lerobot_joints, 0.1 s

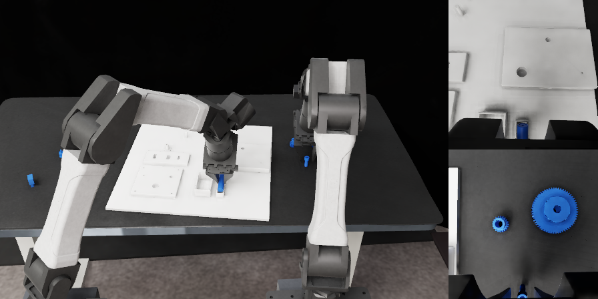R joints -7 118 87 -37 0 0, 430 -305 28, 37 -4 -93, -13 -99 -1, 29. L joints -49 120 90 -34 -20 -35, 336 -78 40, 53 -8 -84, -15 -99 0, 12. Camera -542 -43 776, 81 -4 -59, -5 -100 0
{"right_j1.pos": -7.5, "right_j2.pos": 117.6, "right_j3.pos": 86.5, "right_j4.pos": -36.9, "right_j5.pos": -0.4, "right_j6.pos": 0.2, "right_grip.pos": 39, "left_j1.pos": -48.6, "left_j2.pos": 119.7, "left_j3.pos": 90.1, "left_j4.pos": -34.2, "left_j5.pos": -19.8, "left_j6.pos": -35.1, "left_grip.pos": 16}

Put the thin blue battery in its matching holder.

{"right_j1.pos": -7.5, "right_j2.pos": 117.6, "right_j3.pos": 86.5, "right_j4.pos": -36.9, "right_j5.pos": -0.4, "right_j6.pos": 0.2, "right_grip.pos": 39, "left_j1.pos": -48.4, "left_j2.pos": 119.1, "left_j3.pos": 90.1, "left_j4.pos": -34.3, "left_j5.pos": -19.8, "left_j6.pos": -35.3, "left_grip.pos": 0}
